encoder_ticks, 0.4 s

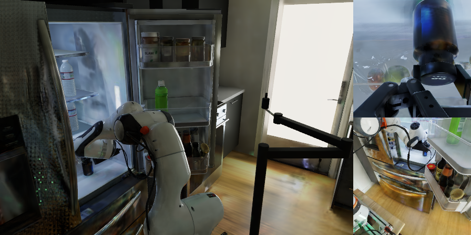R joints -19 33 15 -101 18 174 -32, 809 -87 99, 66 7 -74, -10 100 1, 42. Camera -406 456 789, 65 -68 -34, -72 -69 0
1833,2429,2222,902,2253,4031,1679,42

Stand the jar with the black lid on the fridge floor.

1829,2443,2225,910,2247,4044,1684,60
